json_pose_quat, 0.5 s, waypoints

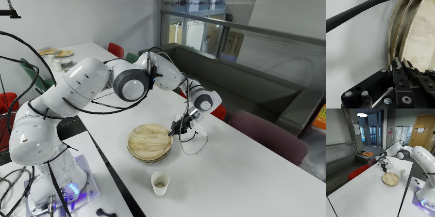R 524 -66 57, -68 26 -69, -65 24 72, 5. Camera 100 -527 747, 49 62 -62, 80 -61 2
{"arm": {"position": [0.524, -0.066, 0.057], "rotation": [0.222, 0.523, -0.756, -0.325], "gripper": 0.005}}

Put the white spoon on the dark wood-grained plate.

{"arm": {"position": [0.528, -0.068, 0.067], "rotation": [0.222, 0.526, -0.756, -0.322], "gripper": 0.017}}
